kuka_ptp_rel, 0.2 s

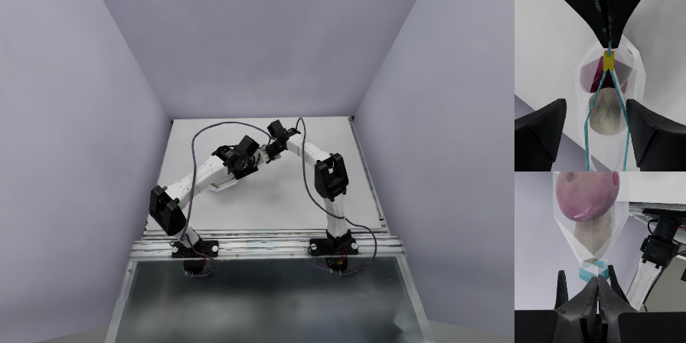R joints 29 123 105 -51 -49 88, 341 55 171, -17 77 -62, -80 -47 -37, 2. L joints -43 94 86 -57 -19 29, 315 114 191, 52 -4 -85, -79 -40 -46, 56. Camera -152 13 951, 50 1 -87, -1 -100 -2

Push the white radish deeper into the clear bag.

R: PTP_REL {A1 -0.01, A2 -0.02, A3 -0.05, A4 0.03, A5 0.00, A6 -0.02}
R: GRIP(0.0)
L: PTP_REL {A1 -0.17, A2 -0.04, A3 0.47, A4 -0.61, A5 -0.16, A6 -0.08}
L: GRIP(55.9)
